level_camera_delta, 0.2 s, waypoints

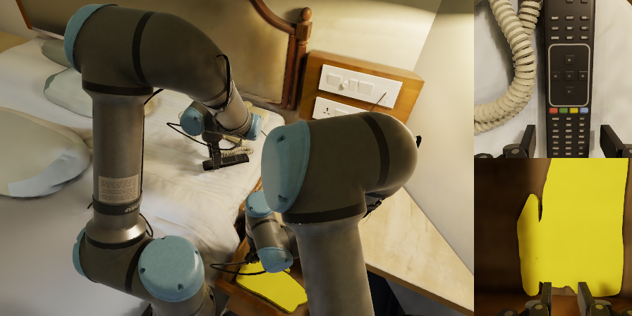R 74 937 552, 6 99 10, -51 11 -85, 28. L -81 789 841, 0 100 -1, 27 -1 -96, 63. Camera 1047, 0 68 74, 100 0 0

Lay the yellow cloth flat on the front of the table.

R500555509504500497501 L502505500500500500499
